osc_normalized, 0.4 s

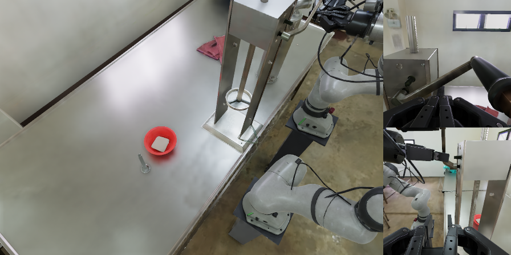R 168 -254 624, 7 96 -28, 100 -7 0, 30. L 185 -112 718, 98 -4 -17, -4 -100 1, 0. Camera 86 706 1198, 31 -42 -85, -81 -58 -1

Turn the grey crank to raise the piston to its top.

[0.000, 0.000, 0.000, 0.000, 0.000, 0.000, 0.32, 0.004, 0.129, 0.190, 0.000, 0.000, 0.000, 1.00]
